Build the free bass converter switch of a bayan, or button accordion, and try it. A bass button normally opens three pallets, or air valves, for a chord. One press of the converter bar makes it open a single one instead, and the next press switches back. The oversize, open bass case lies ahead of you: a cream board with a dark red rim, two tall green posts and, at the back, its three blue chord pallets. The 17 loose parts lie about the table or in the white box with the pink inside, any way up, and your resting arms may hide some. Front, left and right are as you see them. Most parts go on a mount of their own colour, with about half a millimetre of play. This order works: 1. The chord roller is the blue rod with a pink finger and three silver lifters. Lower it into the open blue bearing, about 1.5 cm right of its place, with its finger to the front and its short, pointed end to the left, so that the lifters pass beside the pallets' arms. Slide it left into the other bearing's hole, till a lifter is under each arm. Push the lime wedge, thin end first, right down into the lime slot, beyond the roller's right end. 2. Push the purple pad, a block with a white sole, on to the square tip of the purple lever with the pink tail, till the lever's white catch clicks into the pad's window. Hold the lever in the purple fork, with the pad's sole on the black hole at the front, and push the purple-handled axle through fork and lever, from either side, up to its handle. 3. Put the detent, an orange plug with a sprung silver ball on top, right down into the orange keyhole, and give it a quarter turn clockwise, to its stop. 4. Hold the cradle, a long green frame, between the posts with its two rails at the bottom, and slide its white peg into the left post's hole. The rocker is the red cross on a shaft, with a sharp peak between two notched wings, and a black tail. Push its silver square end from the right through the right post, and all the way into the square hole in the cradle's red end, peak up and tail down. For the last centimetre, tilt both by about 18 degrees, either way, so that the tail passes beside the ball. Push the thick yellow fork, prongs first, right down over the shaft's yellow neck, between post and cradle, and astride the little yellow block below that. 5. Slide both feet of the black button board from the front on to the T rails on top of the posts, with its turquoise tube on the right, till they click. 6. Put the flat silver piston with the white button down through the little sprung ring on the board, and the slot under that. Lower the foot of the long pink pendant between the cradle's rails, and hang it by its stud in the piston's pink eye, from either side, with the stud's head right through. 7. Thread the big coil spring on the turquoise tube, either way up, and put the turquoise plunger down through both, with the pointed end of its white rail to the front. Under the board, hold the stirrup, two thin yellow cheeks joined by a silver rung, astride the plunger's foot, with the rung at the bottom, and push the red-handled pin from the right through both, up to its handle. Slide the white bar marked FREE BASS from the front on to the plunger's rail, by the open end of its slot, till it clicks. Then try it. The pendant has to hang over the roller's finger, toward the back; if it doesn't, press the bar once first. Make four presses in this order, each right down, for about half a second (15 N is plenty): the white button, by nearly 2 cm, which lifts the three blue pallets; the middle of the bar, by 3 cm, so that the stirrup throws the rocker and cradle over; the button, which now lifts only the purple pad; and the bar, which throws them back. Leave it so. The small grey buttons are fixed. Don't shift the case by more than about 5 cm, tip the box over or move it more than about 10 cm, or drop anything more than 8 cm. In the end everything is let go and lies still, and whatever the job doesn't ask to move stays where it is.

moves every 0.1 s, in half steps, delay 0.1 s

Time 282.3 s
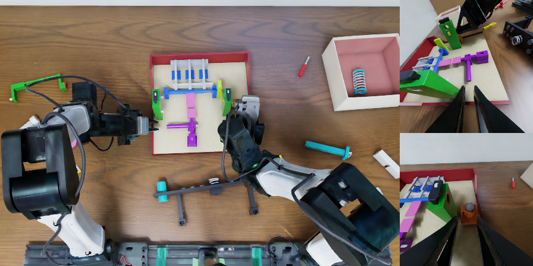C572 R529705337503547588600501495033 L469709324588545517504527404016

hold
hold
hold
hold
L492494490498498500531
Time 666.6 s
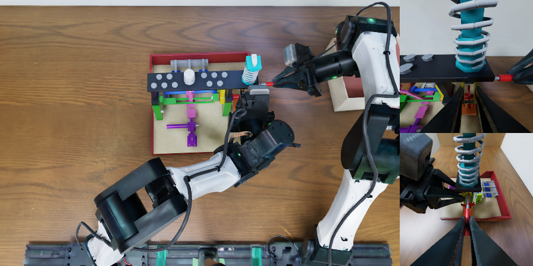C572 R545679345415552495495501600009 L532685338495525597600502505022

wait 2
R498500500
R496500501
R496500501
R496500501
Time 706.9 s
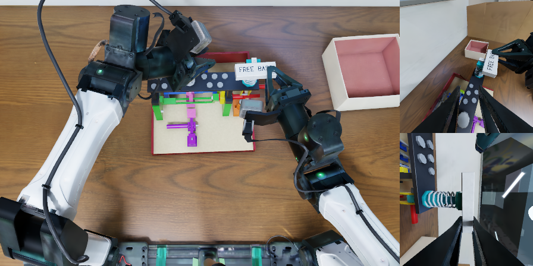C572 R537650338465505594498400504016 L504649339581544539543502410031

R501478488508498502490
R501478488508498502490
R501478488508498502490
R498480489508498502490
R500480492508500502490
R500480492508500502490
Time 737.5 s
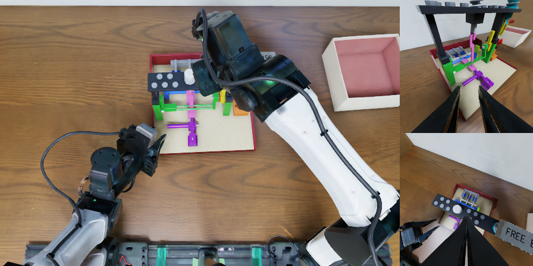C572 R504649340470573561590500544000 L476696313551535579584498447031

R453442520521510515500
R456458521521508515500
R472476523521508515500
R495470521519510515500
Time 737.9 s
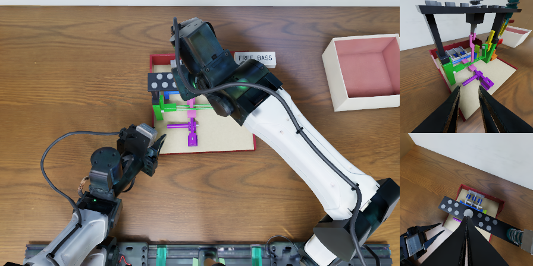C572 R496652340470572562590500543000 L476696313551535579584498447031

R505478513516508510500
R503466515519508515500
R503466513519506515500
R504446511519506515500
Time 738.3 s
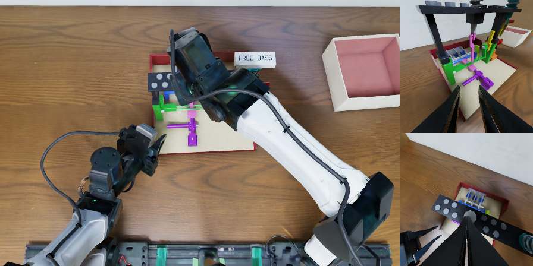C572 R495662341472573562591499542000 L476696313551535579584498447031

R504436509519506515500
R504438511519506515500
R504444511519504515500
R504446511519504515500
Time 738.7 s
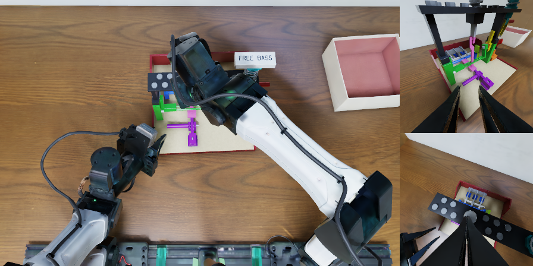C572 R495664341472573563591500542000 L476696313551535579584498447031

R504446511517504514500
R504448511518504512500
R504448511518504512500
R504444511516504512500
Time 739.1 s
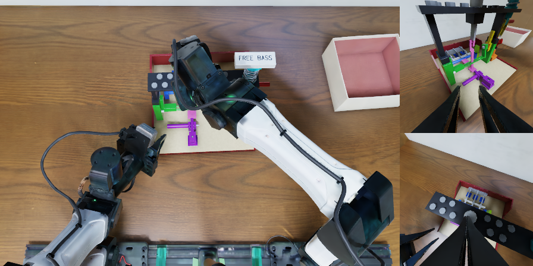C572 R495666341471572564591500542000 L476696313551535579584498447031

R504444511516504512500
R504444511514504509500
R504444511514504509500
R503444513514504509500
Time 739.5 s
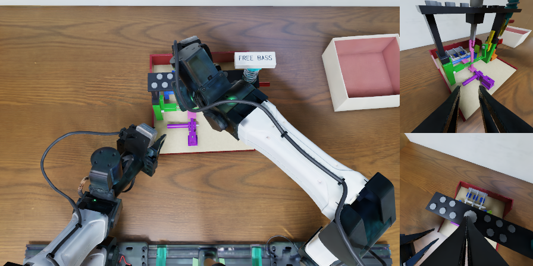C572 R495666341470571564591500542000 L476696313551535579584498447031

R503444513514504509500
R504444511514504509500
R502448511514504509500
R502458511510504508500
R500470508507502506500
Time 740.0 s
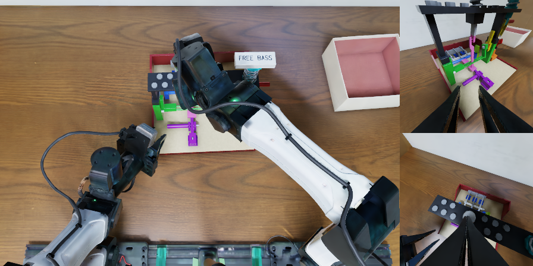C572 R496663341470568567591501541000 L476696313551535579584498447031

R497478505505500505500
R495484503
R498488502
R498490502
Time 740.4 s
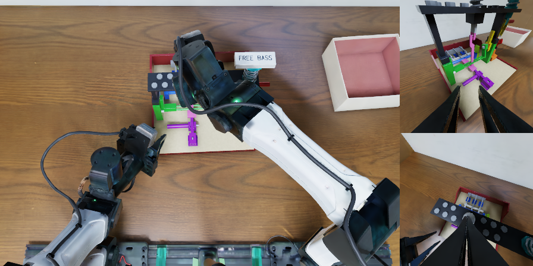C572 R496661342469566568592501540000 L476696313551535579584498447031

R498494502
hold
hold
hold
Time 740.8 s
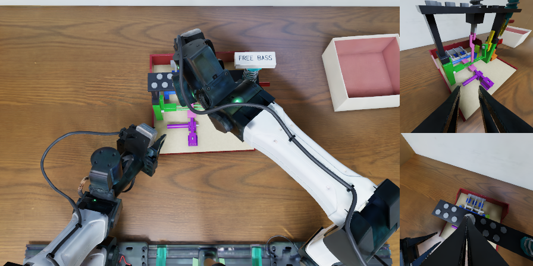C572 R495659342469565569592502540000 L476696313551535579584498447031

R505510505500502500500
R510518510502504500500
R510532508
R516552502497504495500
R517564498493502492500
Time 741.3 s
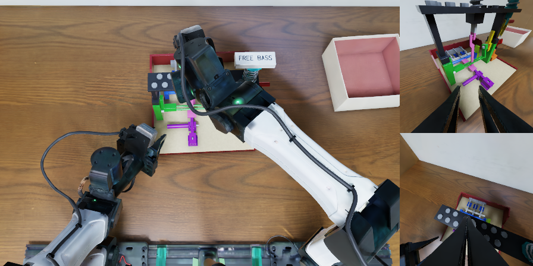C572 R494657344466561572592503540000 L476696313551535579584498447031

R517562496492502492500
R517554498493502492500
R515552497493502492500
R517554496493502492500
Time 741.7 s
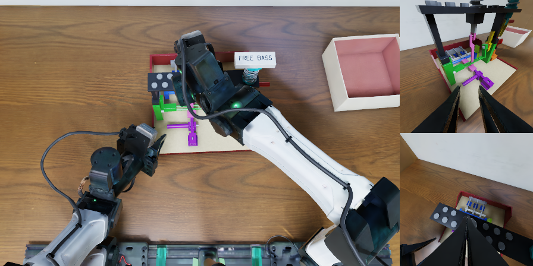C572 R494662344466561572592503540000 L476696313551535579584498447031

R517560496492502492500
R517558496492502490500
R517554496490502490500
R517550496490502490500
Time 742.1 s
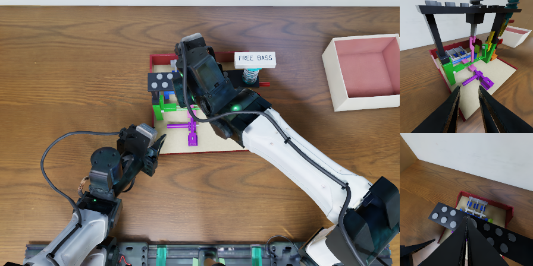C572 R494663344466560572592504540000 L476696313551535579584498447031

R517550496492502490500
R517550496492502490500
R517550496490502490500
R515542495492502492500
R511532496493502492500
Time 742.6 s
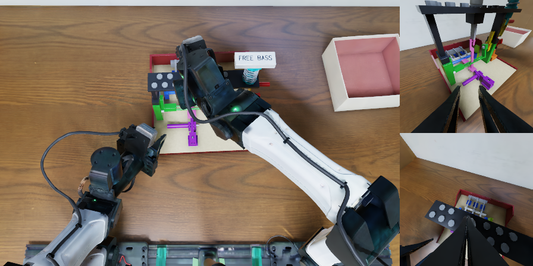C572 R495666344467561572592503540000 L476696313551535579584498447031

R509526498495502495500
R509526498495502495500
R507526497495502495500
R507524497495502495500
